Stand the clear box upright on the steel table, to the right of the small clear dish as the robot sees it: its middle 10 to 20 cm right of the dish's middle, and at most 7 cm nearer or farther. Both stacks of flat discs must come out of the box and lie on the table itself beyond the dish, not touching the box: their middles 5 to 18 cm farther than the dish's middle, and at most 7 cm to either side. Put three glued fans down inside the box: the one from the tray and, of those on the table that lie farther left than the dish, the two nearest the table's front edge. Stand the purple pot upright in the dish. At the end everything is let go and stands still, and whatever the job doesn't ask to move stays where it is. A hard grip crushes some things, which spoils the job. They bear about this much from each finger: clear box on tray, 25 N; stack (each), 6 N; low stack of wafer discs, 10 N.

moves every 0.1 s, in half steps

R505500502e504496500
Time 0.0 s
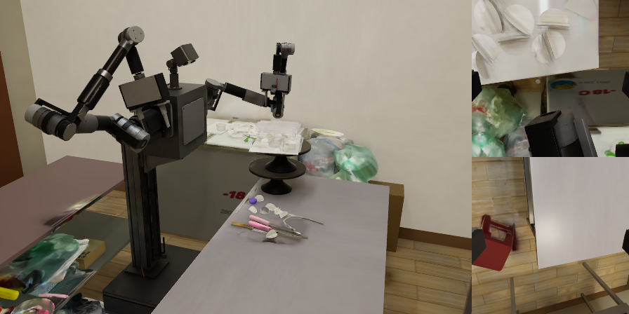C520 R435597591528596492589471464082e377582542 L552626793497600502407497536082e561628834

R525498510503502503500e518482502
R550496520505504507500e537466503
R575498530505506509500e558452508
R598504541508506510500e577444512
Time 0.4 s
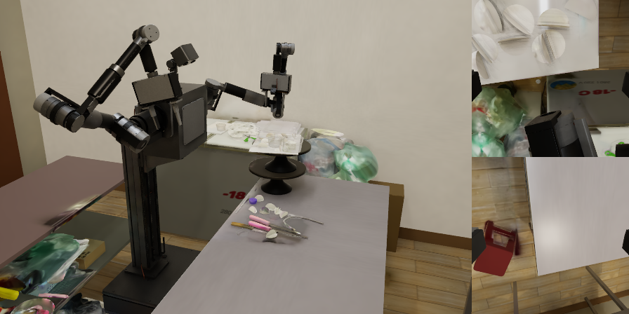C520 R447597596525597495588475461082e386575543 L552626793497600502407497536082e561628834

R619514552509508512500e599440519
R636532563507510514500e620438526
R652552576507510514500e639444536
R660574588507512514500e656456547
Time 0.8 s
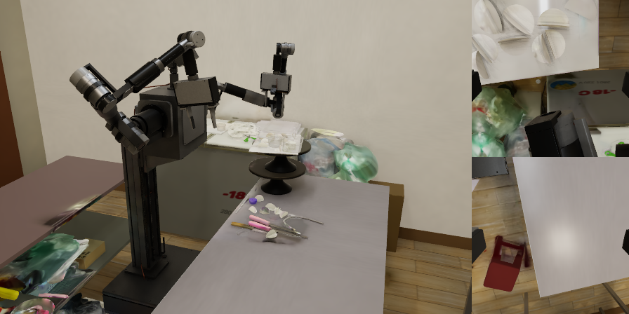C520 R478603611518598500587484453082e411563550 L552626793497600502407497536082e561628834

R662602598506512515500e671472561
R658628610503510514500e681490574
R650652624502508512500e684512588
R635674636502506512500e680532602
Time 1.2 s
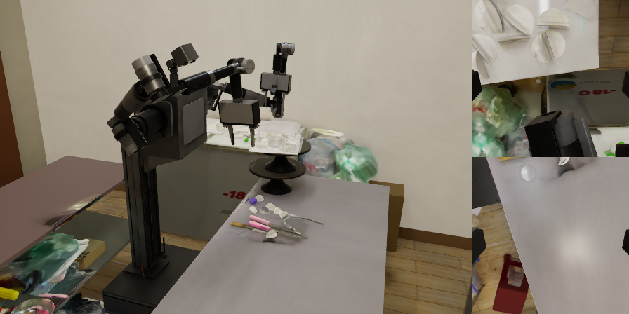C520 R512630635511599502584492446082e446562566 L552626793497600502407497536082e561628834

R613690646502504510500e672552614
R589698655503502508500e657570621
R562700663e639584628
R536696668503496503500e617592634
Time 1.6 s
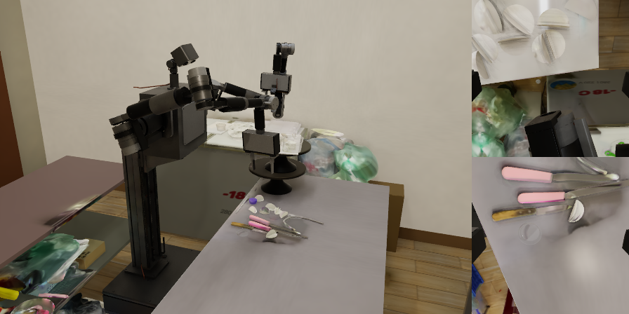C520 R531670667508600504583495444082e477575591 L552626793497600502407497536082e561628834

R513682674507492502500e594594634
R494664669509492501500e573594629
R478644661510492498500e553588621
R466622651510492498500e537578612
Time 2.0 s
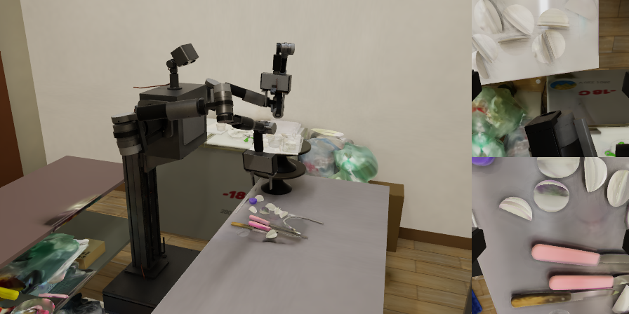C520 R531701701510599511586497449082e491592616 L552626793497600502407497536082e561628834

R460598634510492498500e523568598
R462574610508492499500e514554580
R468550582507494502500e507540559
R480530550e502524535
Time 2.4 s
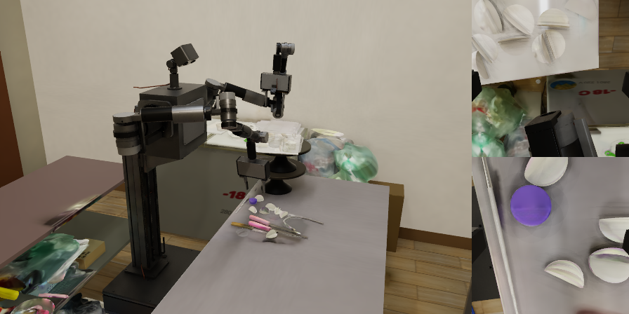C520 R525714722510598517589499454082e494602631 L552626793497600502407497536082e561628834

R490514519e501512515
R495506504
R496504501
R497502503
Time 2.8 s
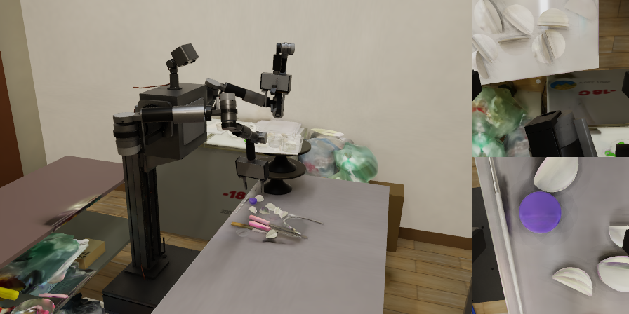C520 R524715723510598518589499454082e494603632 L552626793497600502407497536082e561628834

R497502503
hold
hold
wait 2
R500512504500500500476
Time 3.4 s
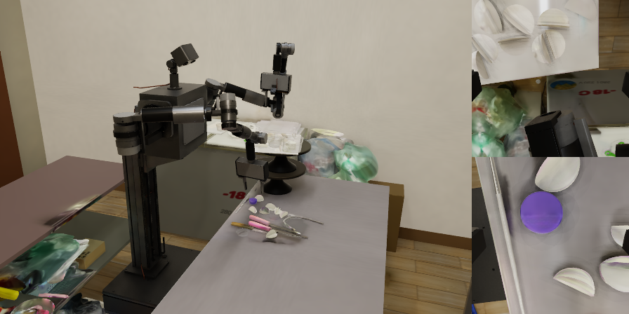C520 R524716723510598518588500453074e495604633 L552626793497600502407497536082e561628834

R496522508500500500476
R496526508500500500492
R497526510e502552493
R496528508e500560489
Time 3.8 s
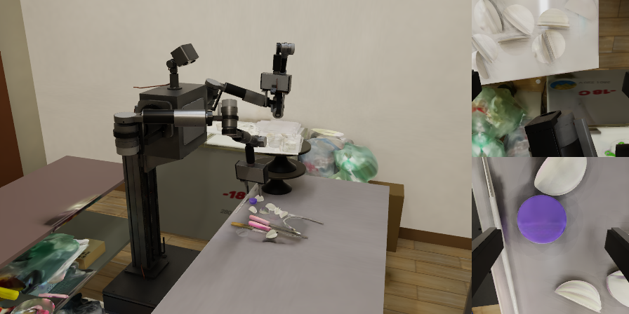C520 R524721725510598517589499454061e495610634 L552626793497600502407497536082e561628834

R492528514
R495526510
R497526510
R499524509e496552495
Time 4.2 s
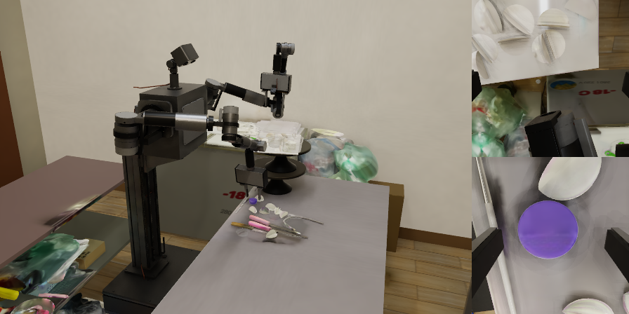C520 R524727726510598517588499453060e495616634 L552626793497600502407497536082e561628834

R500524504e496558489
R496520508
R501514504
R501508502502500499476
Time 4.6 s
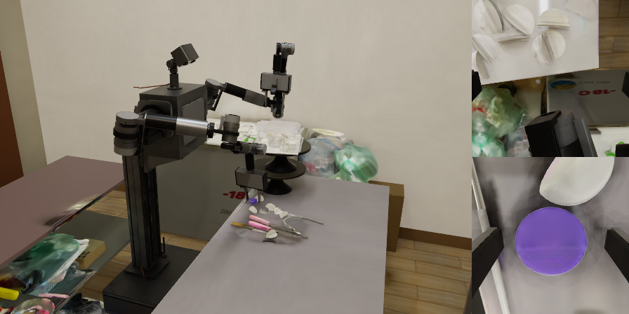C520 R524730727510598518588500453053e494624634 L552626793497600502407497536082e561628834

R500502500500500500476e497518492
R502500499500500500492e498516494
R499502503
hold
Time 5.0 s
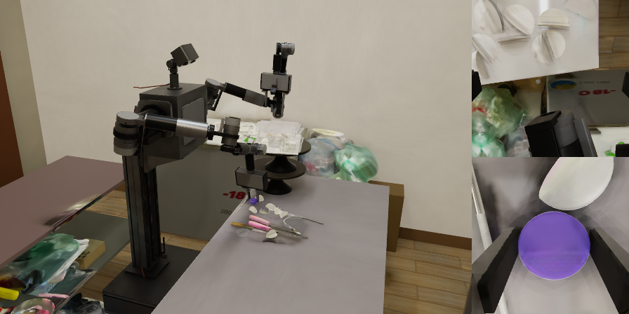C520 R524730728510598518588500453040e494626633 L552626793497600502407497536082e561628834

hold
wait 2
R500490500
R498480501
R499452498
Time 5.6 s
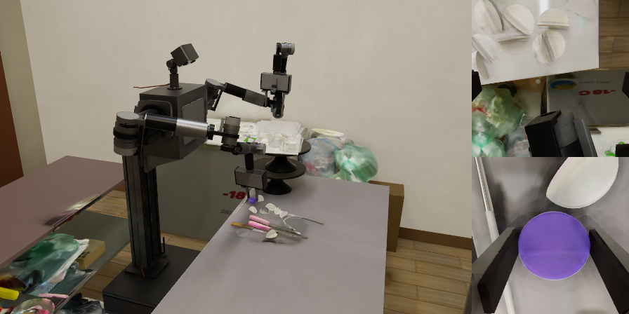C520 R523728728510598518588500453040e494625632 L552626793497600502407497536082e561628834

R502424499e502480482
R504450500e501496485
R503486501
hold
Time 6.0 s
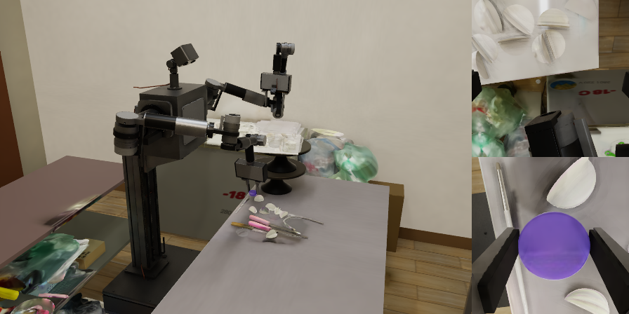C520 R523719728510598519588500453040e494622629 L552626793497600502407497536082e561628834

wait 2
R504504482499498498500e501490487
R513510425496494495500e500468449
R518516353493492494500e494440398
R513516291492492495500e482414358
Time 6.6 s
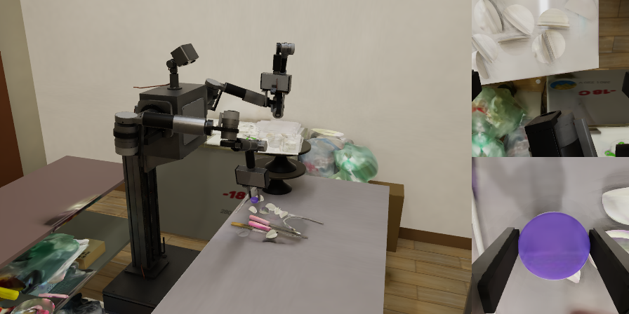C520 R525722707512598517591497458040e493613615 L552626793497600502407497536082e561628834

R492508252492496496500e460392338
R463496243496500501500e435382334
R438482261500506504500e416386346
R425474302502512506500e407402370
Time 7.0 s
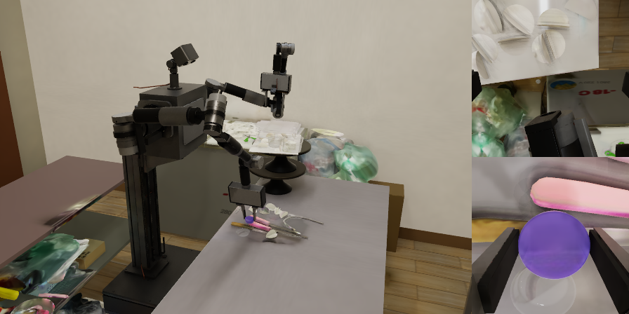C520 R515721658510598516590498457040e480592584 L552626793497600502407497536082e561628834

R430474357506512504500e415426403
R456482420504508500500e443456444
R483492470e477484479
R496498495
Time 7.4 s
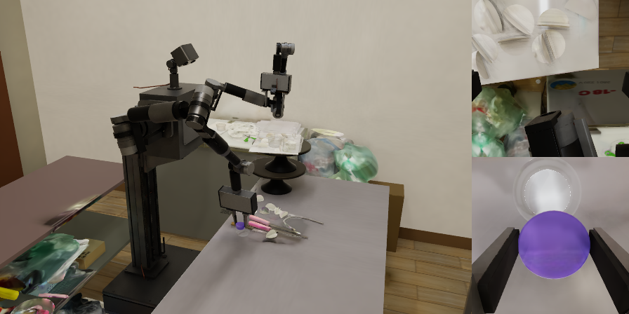C520 R507718644510598518588500453040e470583573 L552626793497600502407497536082e561628834

hold
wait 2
R503508508
R506514515
R505518519
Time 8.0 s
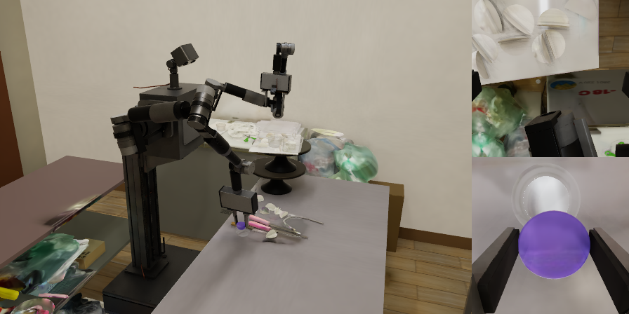C520 R508719645510598518588499453040e471584574 L552626793497600502407497536082e561628834

R507518519
R507518519
R507520519
R504522518
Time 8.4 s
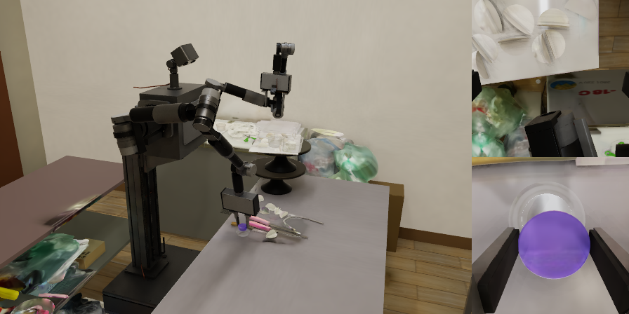C520 R509723649510598518588499453040e475587578 L552626793497600502407497536082e561628834

R504522516
R502522510
R502524506
R501520502
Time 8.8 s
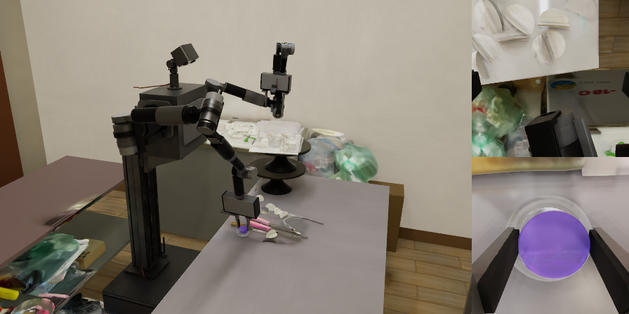C520 R510728651510598518588499453040e478590580 L552626793497600502407497536082e561628834

R498516501
R498508501501500502504
hold
hold
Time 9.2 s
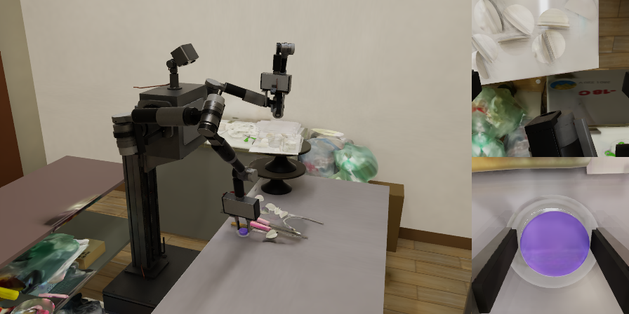C520 R510729651510598518588500453043e478592580 L552626793497600502407497536082e561628834

hold
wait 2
R499492498
R499484498
R502454499
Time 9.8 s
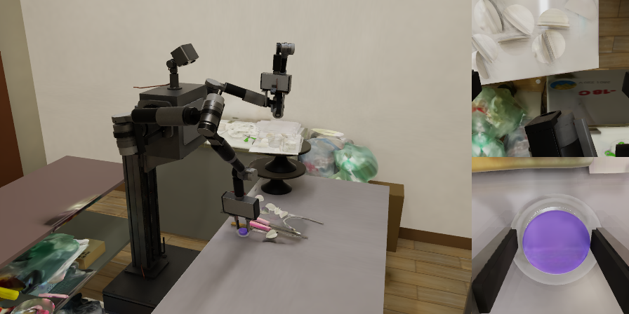C520 R509727652509598518588500453043e477591579 L552626793497600502407497536082e561628834

R503428501
R525416523512504493481
R546414545526508490481
R531450527519506493493
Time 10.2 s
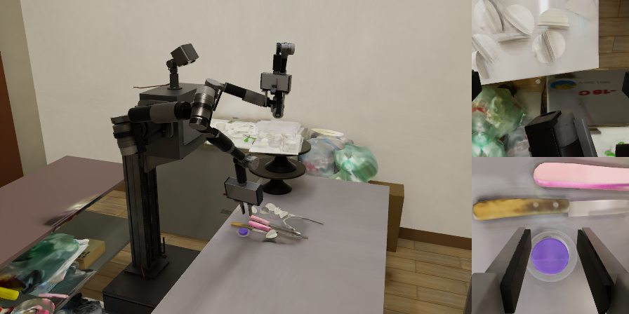C520 R515711657514595528587502450027e472585574 L552626793497600502407497536082e561628834

R510486505506504498500
hold
hold
hold
R526474518503502497500e501496504
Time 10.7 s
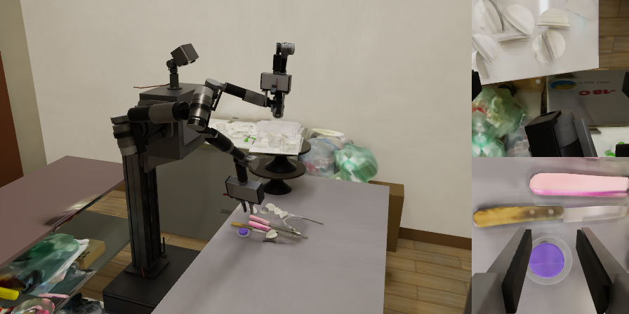C520 R516710657515594529586502449026e471584573 L552626793497600502407497536082e561628834

R591406567516508490500e506484515
R654314622532514484500e508470529
R674236655544516482500e509460537
R599328596527508488500e505474524
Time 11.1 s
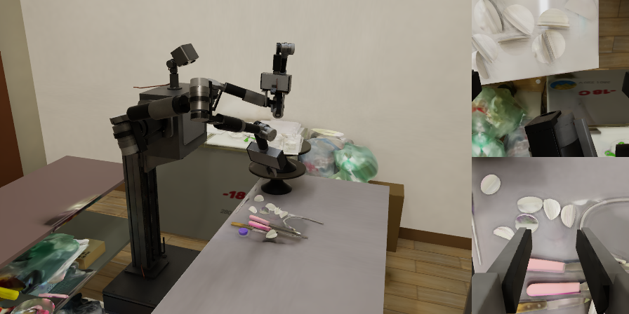C520 R544671681527584548582506442026e472579578 L552626793497600502407497536082e561628834

R576320589530506489500e505474524
R574272607539504490500e504470528
R556302584532502488500e502474523
R516422532511500496500e502490510
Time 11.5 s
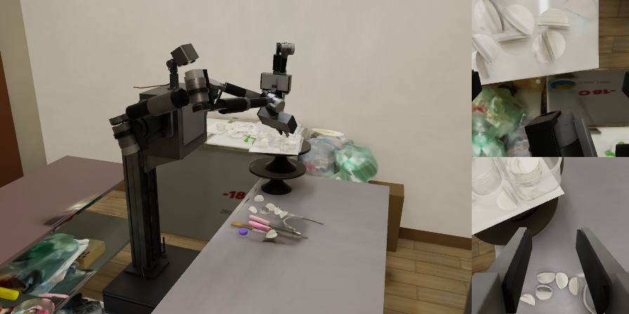C520 R556634698534570563581513443026e472574583 L552626793497600502407497536082e561628834

R502488506
hold
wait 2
L501504491496500501500e499504503
L506514470490496508500e496514508
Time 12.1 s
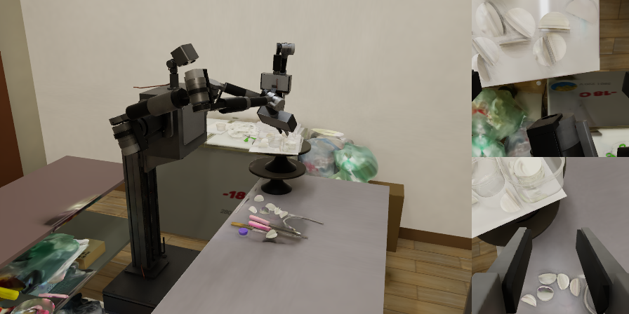C520 R555634698533570563581513443026e473574583 L552626791496600500407497536082e561628834

L514528446480492516500e492526514
L524538425471488519500e489538521
L537542414465484521500e484544527
L552546410463480522500e481548528
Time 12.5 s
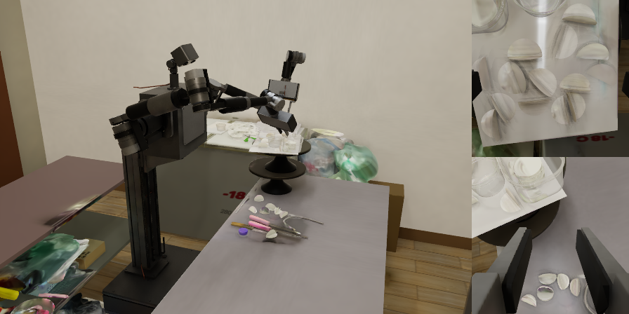C520 R555634698533570563581513443026e473574583 L559634774484596476405491529082e558636838

L568548413462476518500e478548532
L578550422465474515500e478546532
L580548439470474511500e476540528
L575544455476476509500e479534525
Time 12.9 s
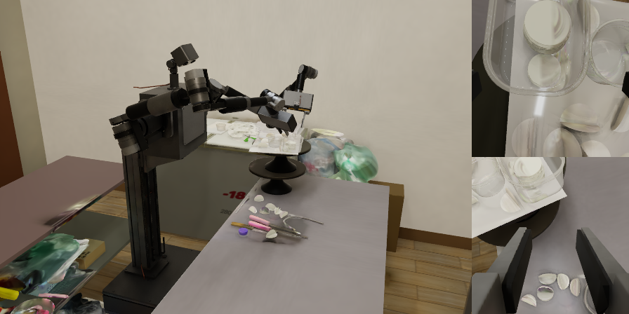C520 R555634698533570564581513443026e473574583 L575643758482584449402487514082e554644844

L562538473483482506500e483524519
L539524486490490502500e490514512
L515510494e496506506
hold
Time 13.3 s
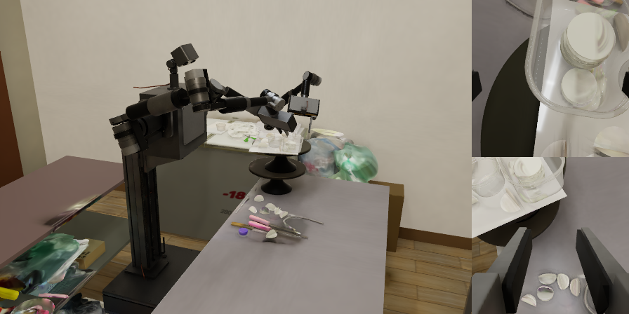C520 R555634698533570563581513443026e473574583 L582647755484581443401486508082e552647846

hold
hold
hold
L504506492500500500460
L506510483501502502460
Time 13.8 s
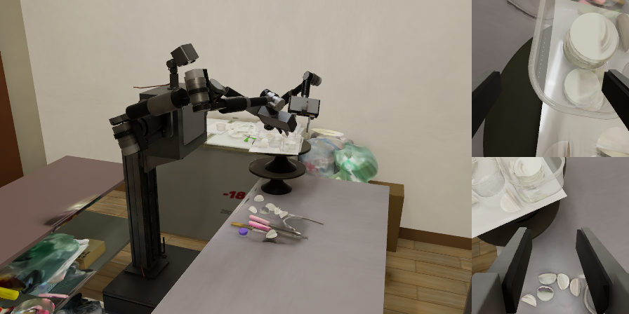C520 R555634698533570563581513443026e473574583 L583648754484581443401486508052e552647846

L508512480501504502466
L506512476500504500478
L505516479500504500492
L505518483500504500500
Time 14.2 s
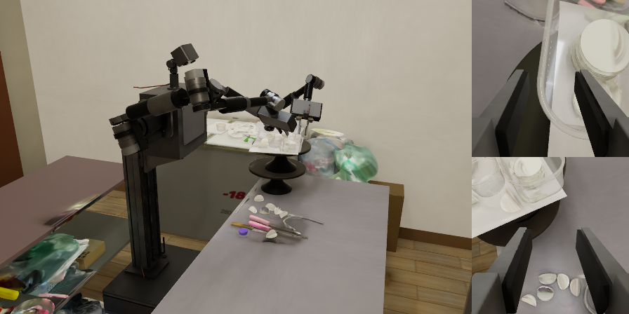C520 R555634698533570563581513443026e473574583 L584651750482580443402486511025e553648843

L503520486
L500522489
L500524494
L499524498
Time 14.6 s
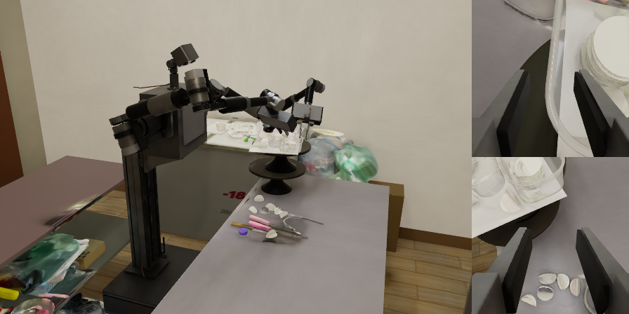C520 R555634698533570563581513443026e473574583 L585655748482580443402486511025e552650842

L497524499
L498522501
L498518501
L498514501
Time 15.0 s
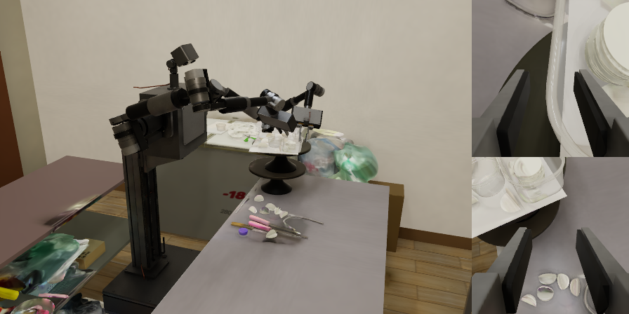C520 R555634698533570563581513443026e473574583 L584660748482580443402486511025e551653842

L500508500500502500481
L500502500500502500481
hold
hold
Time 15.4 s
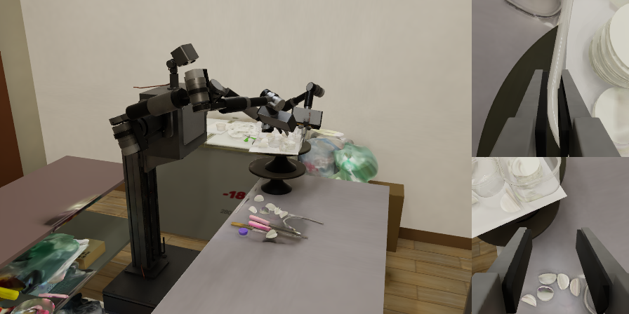C520 R555634698533570563581513443026e473574583 L584660748482580443402486512004e551653842

hold
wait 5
L499492498
L499482498
L500462489
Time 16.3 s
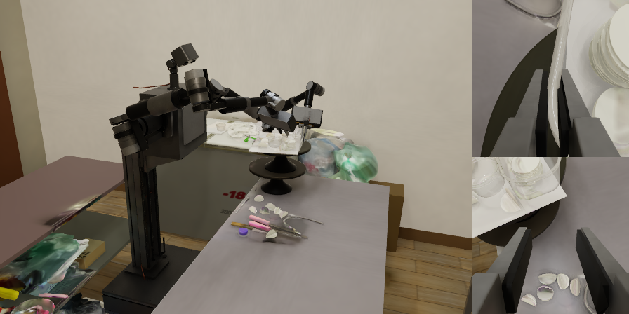C520 R555634698533570563581513443026e473574583 L584658747482581444402486512004e552651841

L503446480
L504436464
L504432454
L502460470
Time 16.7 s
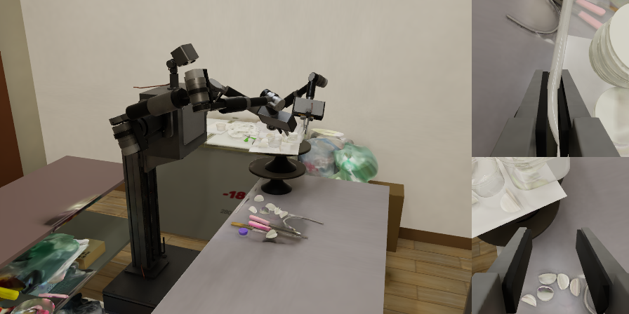C520 R555634698533570563581513443026e473574583 L585645740482580443402486512004e556644835

L501488491
hold
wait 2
L490500484500504500500e504492494
L468504448499516498500e511478483
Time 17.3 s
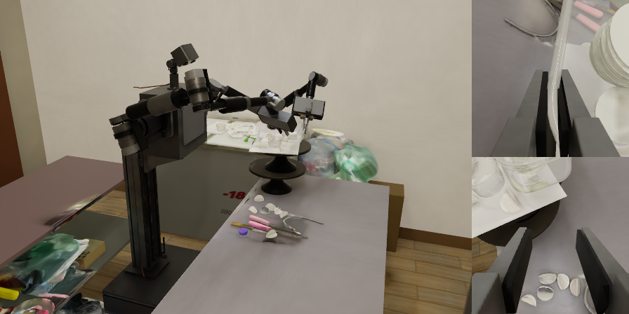C520 R555634698533570563581513443026e473574583 L583645737480581444402486515004e558642833

L442510411499528498500e519460470
L420520393500536500500e523448459
L413526398502534499500e521446458
L426528421504526499500e516454462
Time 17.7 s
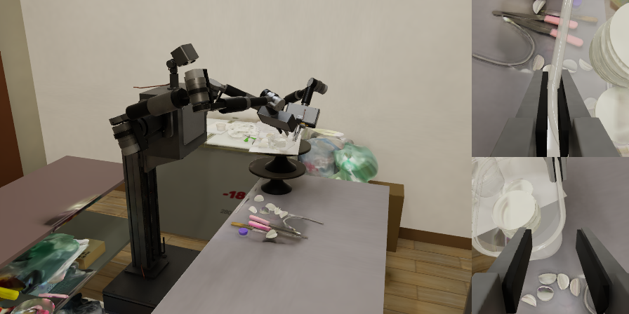C520 R555634698533570563581513443026e473574583 L567649716468580450408487537004e562633826

L453522453503518501500e510470475
L481510483501506502500e503486490
hold
hold
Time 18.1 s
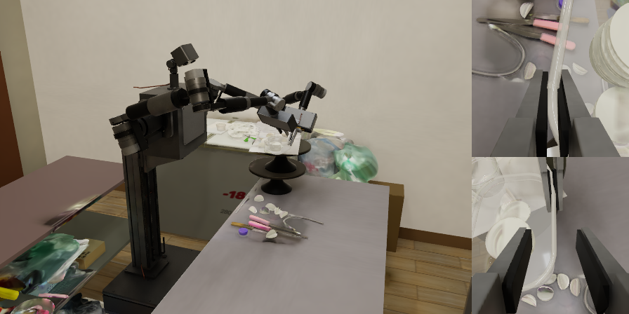C520 R555634698533570563581513443026e473574584 L563652712465581452410486542004e563630823

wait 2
R507538512500506500500e511506513
R516606537500514500500e531516538
R508620544500512500500e534518545
R494566525e518510525
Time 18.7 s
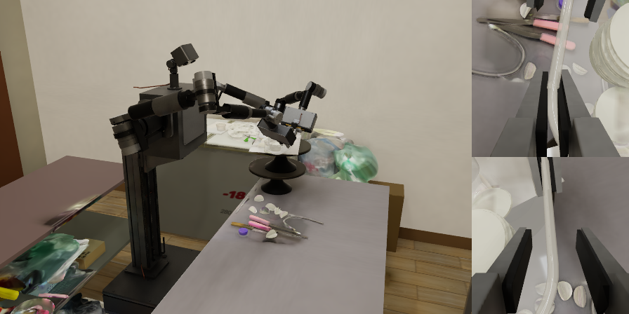C520 R557652705538570561577513437026e477576589 L563652712465581452410486542004e563630823

R496516506
hold
hold
hold
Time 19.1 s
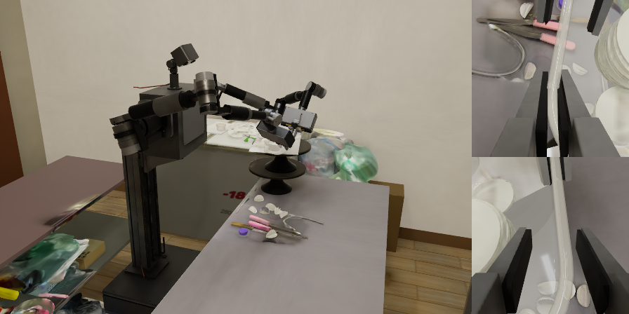C520 R557653705537570561577514437026e478577590 L563652712465581452410486542004e563630823

R500498500498500501480
R500498500498500501480
hold
hold
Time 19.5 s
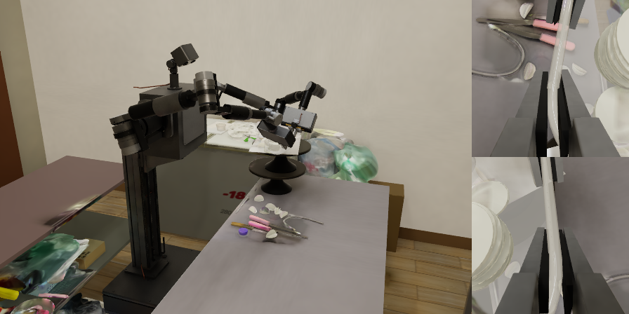C520 R557653704538570560576514437005e478576590 L563652712465581452410486541004e563630823

hold
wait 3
L500500500500500500518
L500500500500502500518
L502500499500500500506
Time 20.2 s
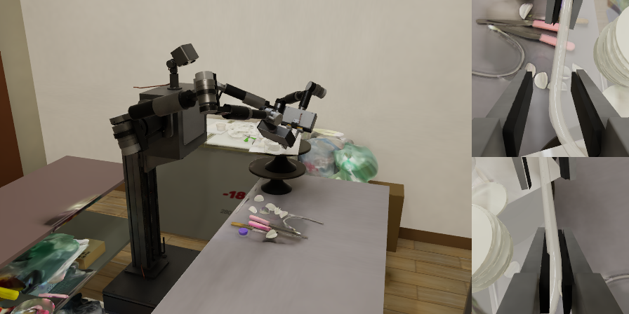C520 R558653704538570560576513437004e478576590 L563652712465580452410486542021e563630823

hold
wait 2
L501488504
L505476507
L515450518
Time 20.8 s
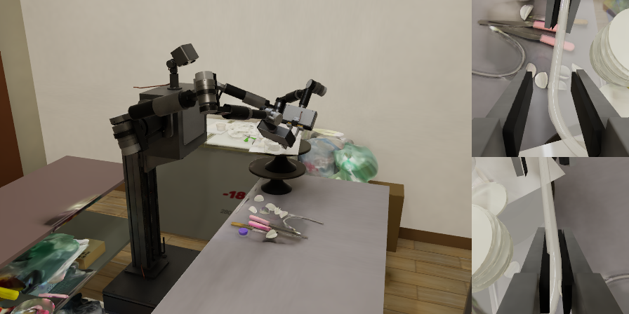C520 R558653704538570560576513437004e478576590 L564648713465581452410486542021e563628823

L522428530e503484486
L534416545e502482489
L540412551
L545412558
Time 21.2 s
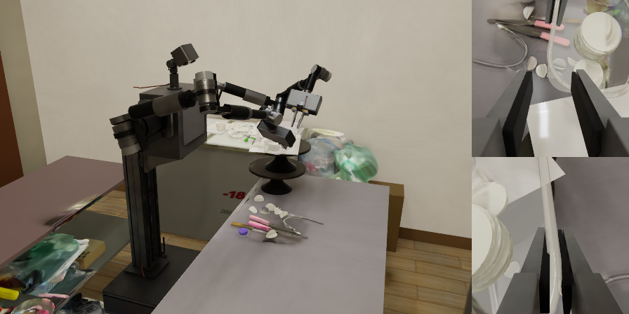C520 R558653704538570560576513437004e478576590 L571631723465581452410486542021e564622822

L545412560e503458497
L545416558e501466487
L541416553
L524450530
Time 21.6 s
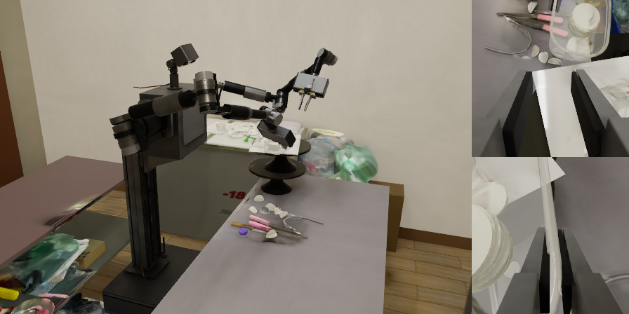C520 R558653704538570560576513437004e478576589 L580615736465581452410486541021e564616819

L502482499
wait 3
R499502492e497504492
R496510465501498502500e490520467
R490520431503496503500e480544435
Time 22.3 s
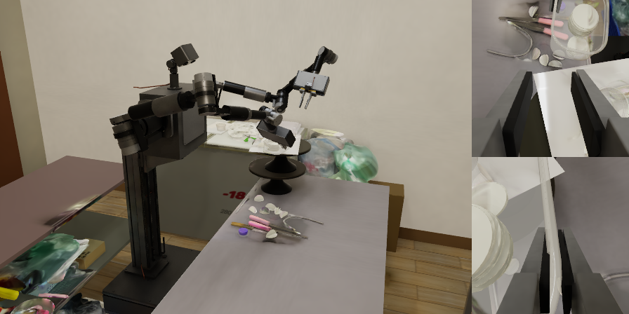C520 R557653700537570561578513438004e476579585 L580613736465580452410486541021e564616817

R485532397504496505500e465566404
R475544369504494505500e446584388
R461552348506492504500e423594377
R445564333506490504500e399600375
